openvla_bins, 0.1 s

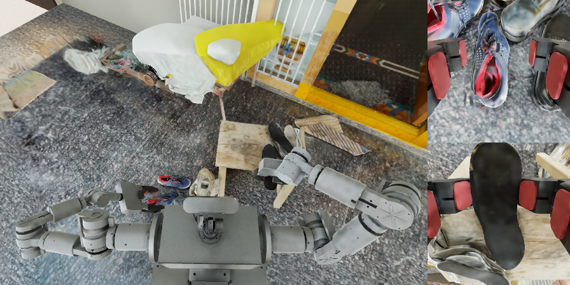R 283 183 1157, 0 32 95, -98 -17 6, 43. L -362 370 1485, 52 25 82, 38 79 -49, 106. Camera 1586, 2 -53 -85

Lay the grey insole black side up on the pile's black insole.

130 120 120 127 129 128 80 128 128 128 128 128 128 255
